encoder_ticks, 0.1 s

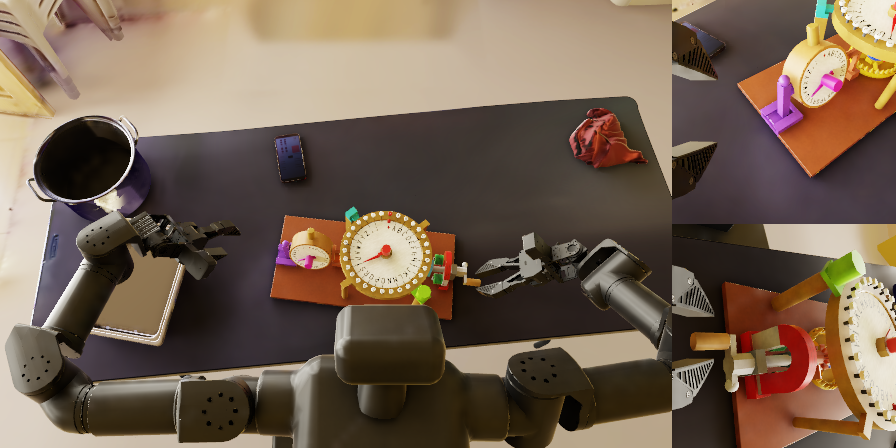R joints -55 -82 95 -90 -47 -11 59, 328 -303 66, -7 72 -69, 97 -12 -22, 41. L joints -105 93 -114 -103 -8 -35 -45, 398 344 183, 34 -44 -83, -61 57 -55, 60. Camera -47 52 1351, 39 2 -92, 1 -100 -2
1417,1115,3124,1019,1512,1924,2722,41,857,3104,746,875,1956,1655,1536,60

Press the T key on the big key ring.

1397,1080,3109,1016,1503,1927,2766,42,857,3104,746,875,1956,1655,1536,60
